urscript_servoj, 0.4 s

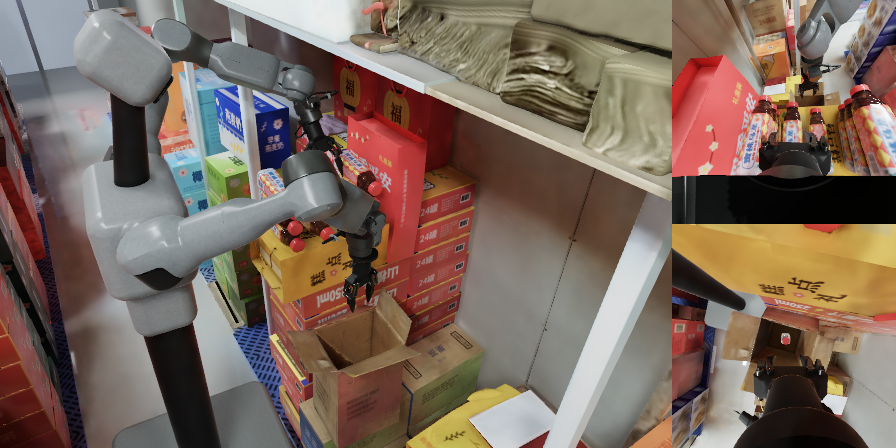R joints 59 64 -116 92 50 -20 -50, 492 -160 477, 0 0 -100, 96 29 0, 62. L joints 94 65 -54 -88 -87 9 52, 535 111 736, 17 -47 -86, -98 -10 -14, 66. Camera -7 -1054 1428, 36 75 -55, 90 -43 0
servoj([1.0248, 1.1204, -2.0332, 1.6059, 0.8666, -0.3559, -0.8685]) # right
rq_move(79) # right
servoj([1.6332, 1.1425, -0.9342, -1.5349, -1.5153, 0.1604, 0.9006]) # left
rq_move(68) # left

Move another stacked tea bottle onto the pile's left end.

rq_move(78) # right
servoj([1.6589, 1.1373, -0.9284, -1.5487, -1.5046, 0.1429, 0.8671]) # left
rq_move(66) # left
